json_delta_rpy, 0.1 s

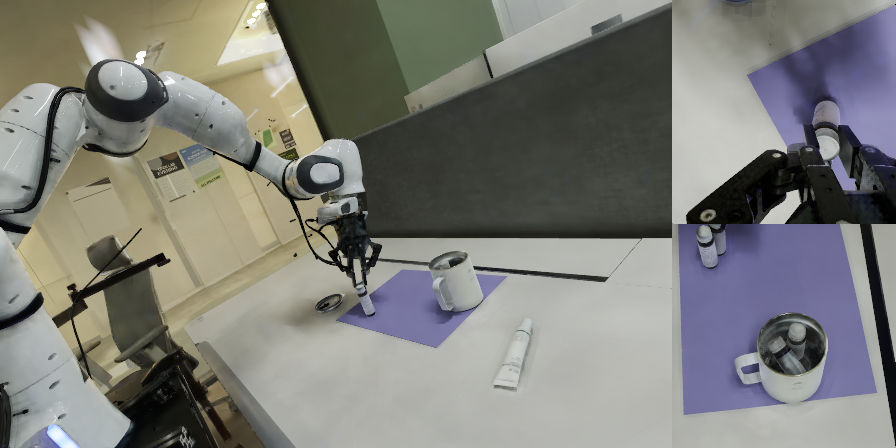R 598 65 80, -29 2 -96, 87 -42 -27, 22. Camera 180 -693 407, 48 86 -19, 77 -51 -39

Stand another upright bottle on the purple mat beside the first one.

{"arm": {"rotation": {"roll": 0.1, "pitch": -0.1, "yaw": -0.1}, "grip": 0.00}}
